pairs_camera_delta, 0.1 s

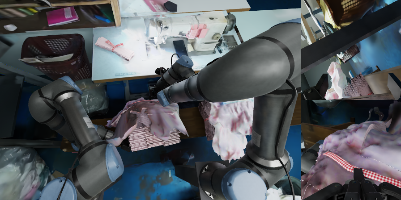R 2 -14 898, -56 55 62, 79 14 59, 1. L -85 308 951, 89 41 17, -13 -13 98, 87. Camera 792, 3 -38 -92

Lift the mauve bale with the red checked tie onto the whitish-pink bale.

R: position x=+1 y=+5 z=-9 rotation rx=+0.1 ry=+0.0 rz=+0.1 grip=-1 | L: position x=+0 y=+0 z=+0 rotation rx=+0.0 ry=+0.0 rz=+0.0 grip=+1
